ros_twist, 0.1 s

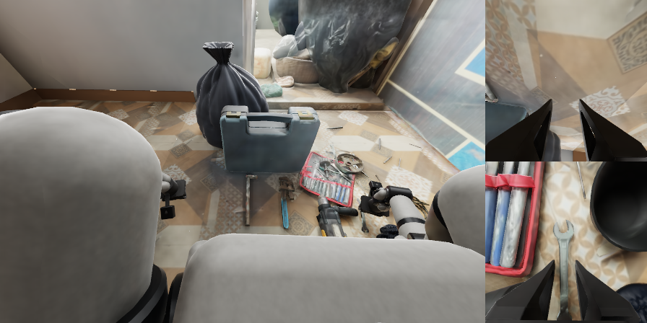R 446 -497 17, 32 -11 -94, -30 -95 1, 31. L 416 337 130, 22 -5 -98, -13 99 -8, 40. Base. Camera 60 60 733, 69 2 -73, 3 -100 0

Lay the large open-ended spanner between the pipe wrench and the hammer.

right_twist: {linear: {x: 0.010, y: 0.007, z: -0.012}, angular: {x: 0.00, y: 0.00, z: 0.00}}
right_gripper: {position: 0.028}
left_twist: {linear: {x: 0.000, y: 0.000, z: 0.000}, angular: {x: 0.00, y: 0.00, z: 0.00}}
left_gripper: {position: 0.040}
cmd_vel: {linear: {x: 0.000, y: 0.000}, angular: {z: 0.00}}
